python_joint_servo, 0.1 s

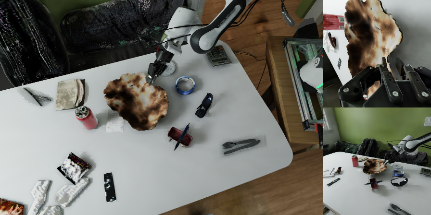R joints -52 81 60 -93 -44 161 -140, 764 64 63, 44 54 -72, -42 -58 -70, 27. Camera 674 623 881, 3 -46 -89, -100 -7 0
arm.servo_j([-0.900, 1.412, 1.039, -1.614, -0.765, 2.811, -2.439])
arm.gripper.move(0.027)

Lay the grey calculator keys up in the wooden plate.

arm.servo_j([-0.904, 1.398, 1.038, -1.623, -0.769, 2.808, -2.424])
arm.gripper.move(0.026)
